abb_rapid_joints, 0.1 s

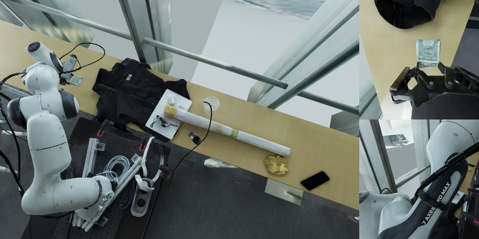R joints 30 65 20 -71 -25 133 -43, 525 519 107, -1 1 -100, -99 -14 1, 65. Camera 229 -366 1270, 25 9 -96, 36 -93 0
MoveAbsJ [29.8,64.9,20.2,-71.3,-24.5,133.2,-42.6], vmax, fine, tool0;
g_MoveTo 64.6;

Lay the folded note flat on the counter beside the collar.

MoveAbsJ [30.8,66.5,19.2,-68.7,-24.6,132.3,-41.3], vmax, fine, tool0;
g_MoveTo 64.4;
